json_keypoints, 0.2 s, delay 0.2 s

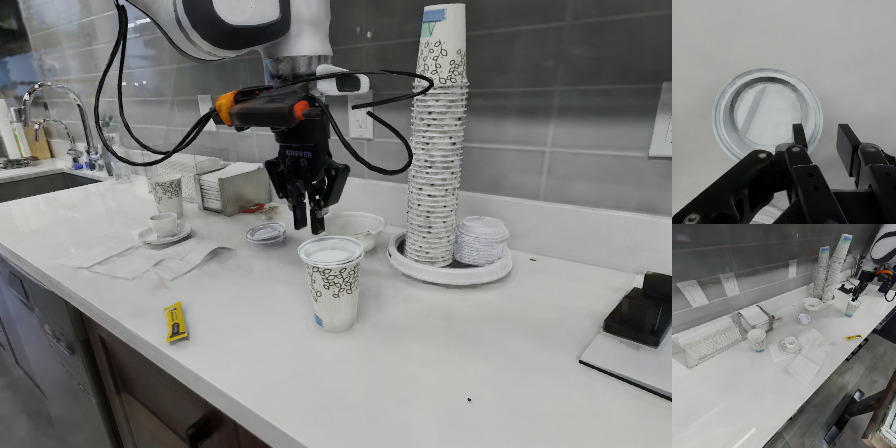R 529 -220 151, -1 0 -100, 1 100 0, 29. Camera 134 -579 341, 74 58 -34, 60 -80 -5
{"arm": {"points": [530.0, -220.3, 271.2, 528.9, -244.6, 151.2, 529.2, -195.8, 151.2]}}

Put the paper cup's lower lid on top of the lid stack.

{"arm": {"points": [526.3, -219.3, 243.4, 525.7, -243.6, 123.3, 526.3, -194.2, 123.5]}}
